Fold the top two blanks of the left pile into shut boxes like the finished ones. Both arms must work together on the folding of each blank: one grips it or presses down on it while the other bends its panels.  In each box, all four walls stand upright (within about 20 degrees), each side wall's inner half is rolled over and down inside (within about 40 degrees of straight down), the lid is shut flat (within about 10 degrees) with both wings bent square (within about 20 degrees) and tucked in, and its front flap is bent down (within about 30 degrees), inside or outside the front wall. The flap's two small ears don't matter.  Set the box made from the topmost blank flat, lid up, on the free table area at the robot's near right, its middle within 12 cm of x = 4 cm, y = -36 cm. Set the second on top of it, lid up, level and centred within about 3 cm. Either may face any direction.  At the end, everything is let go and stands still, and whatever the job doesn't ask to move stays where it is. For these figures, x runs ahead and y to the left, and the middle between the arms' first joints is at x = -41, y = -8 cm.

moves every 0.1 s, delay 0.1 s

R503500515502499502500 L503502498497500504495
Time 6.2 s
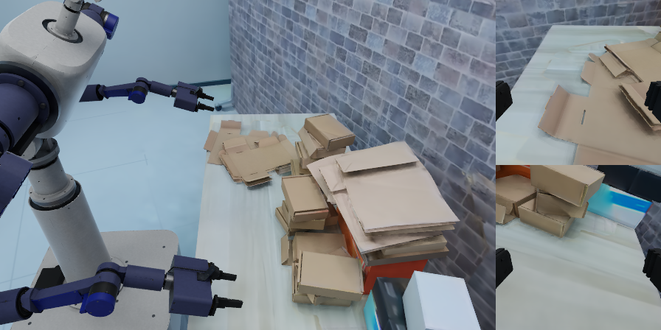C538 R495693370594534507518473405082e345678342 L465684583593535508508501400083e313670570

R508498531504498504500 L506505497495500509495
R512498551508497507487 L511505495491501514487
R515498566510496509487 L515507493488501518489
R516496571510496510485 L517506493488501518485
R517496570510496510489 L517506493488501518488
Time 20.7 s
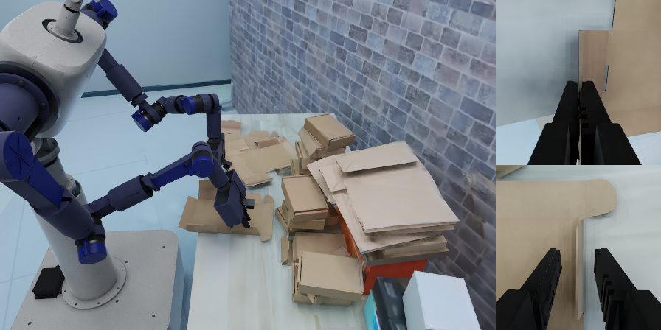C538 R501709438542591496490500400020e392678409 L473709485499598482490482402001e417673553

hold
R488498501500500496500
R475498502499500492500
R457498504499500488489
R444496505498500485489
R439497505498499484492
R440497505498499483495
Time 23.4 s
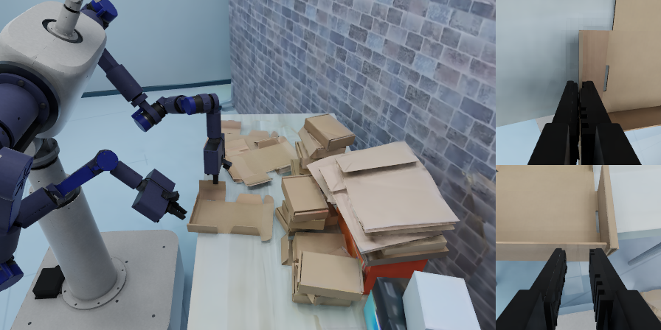C538 R453709445570571497490506401020e343677387 L473709485499598482490482402001e417673553

R525509480508500499500e507507481
R505522497
R500517503500500500477
R500508501500500500477
R500502500500500500490 L498501492515500498518
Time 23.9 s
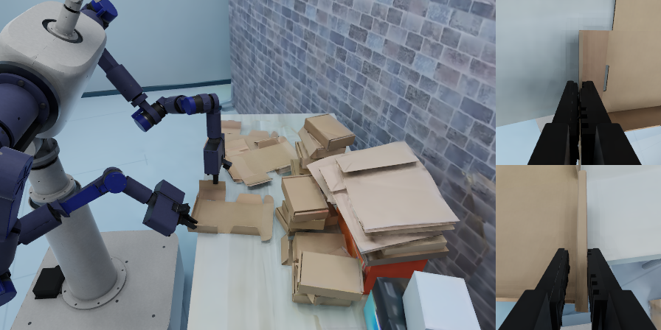C538 R460714440571570502491512401008e345680380 L473709485499598482490482402001e417672552

R500500500500500500495 L496501483530500497518
R500500500501500500495 L498500478520500497519
R500500500500500500495 L500502479507500498510
L500507486499500500500
L499509489493500501500
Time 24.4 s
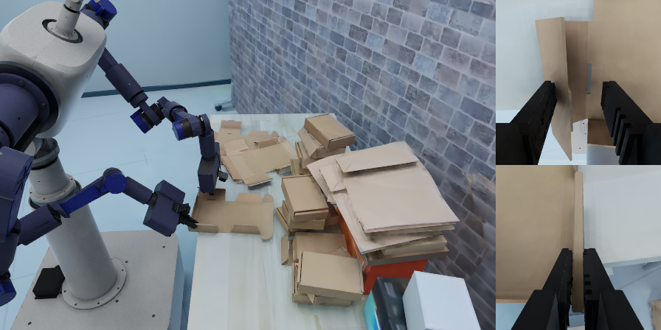C538 R460714440572570502492512401006e345680380 L470711476501599510490510401027e422665538

L499511494492500501500
L500511497493500501500
L500499505491500501500
L500486512489500501500
L502491520489499501500
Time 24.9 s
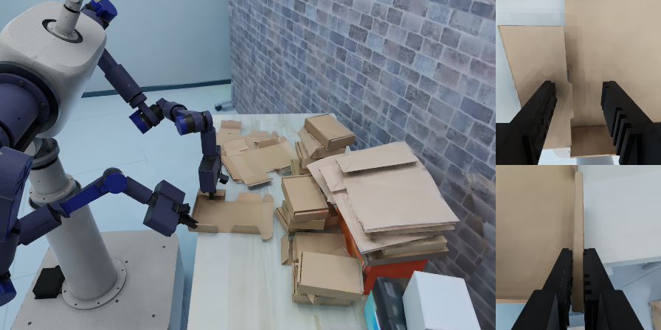C538 R460714440572570502491512401006e345680380 L471712475500600494489494401027e419669543

L503499526489499501500
L501510517494500501500
L500517504
L499515499
L500514500
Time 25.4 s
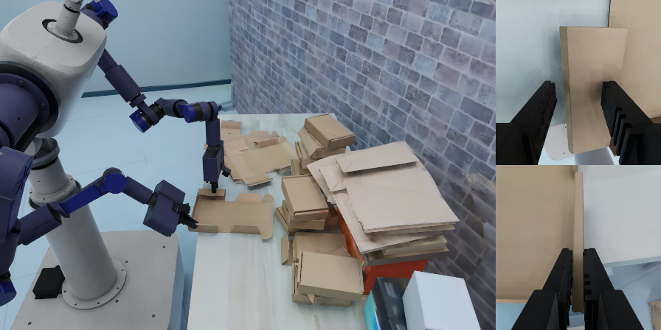C538 R460714440572570502491512401006e345680380 L472716482498598481490481402027e415674552

L499509493500499500511
L498503485500499500511
L499495483
L499490485
L499498490504500499480
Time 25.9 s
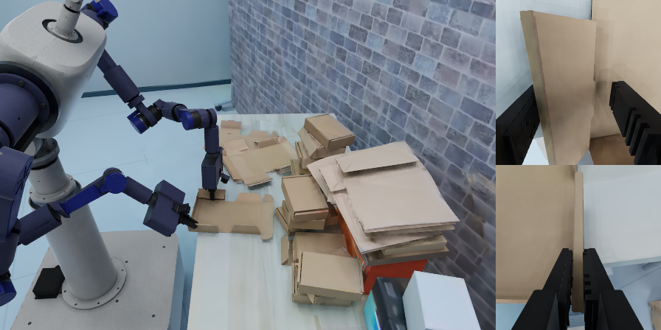C538 R460714440572570502491512401006e345680380 L471717476498598482491482402038e414674549

L500508495508500499480
L500507500505501500473
L501503504501500500479
L500501503500500500492
L500500501500500500495
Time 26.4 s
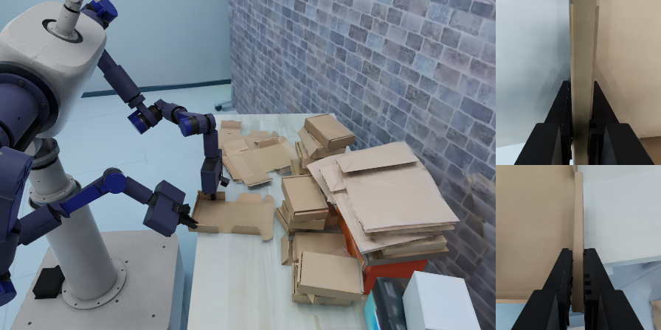C538 R460714440572570502490513401006e345680380 L471719476499599489491489401006e416672546

L500497499500500500515
L500494499500500500515
L501479500500500500514
L501466502500500500506
L522476501498500500506
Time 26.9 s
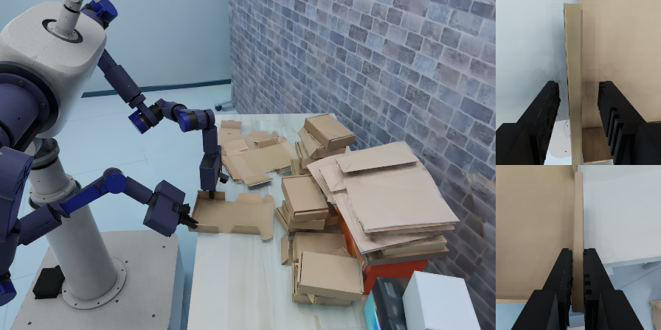C538 R460714440572570502491512401006e345680380 L470713476499599490490490401024e418670545

L542490499
L548493500498499500505
L548493500497499499500
L548494500497500499505
L548495499497500500500
